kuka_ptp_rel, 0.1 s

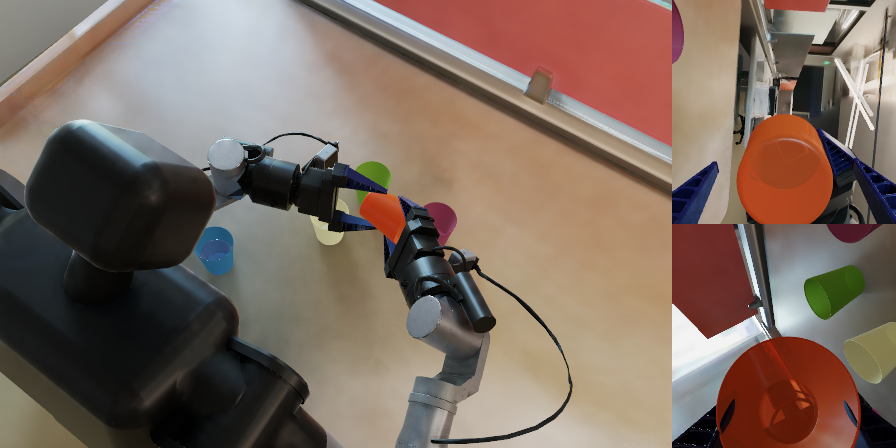R joints -12 -42 4 -107 -86 43 -23, 467 -143 220, 66 65 -37, -50 2 -87, 74. L joints -33 14 -19 -75 106 44 81, 465 -109 222, 39 -92 -4, 10 0 100, 103. Camera -126 -432 1300, 42 29 -86, 57 -82 0

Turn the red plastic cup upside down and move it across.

R: GRIP(70.2)
L: PTP_REL {A1 -0.02, A2 0.12, A3 -0.06, A4 -0.09, A5 0.04, A6 -0.04, A7 -0.15}
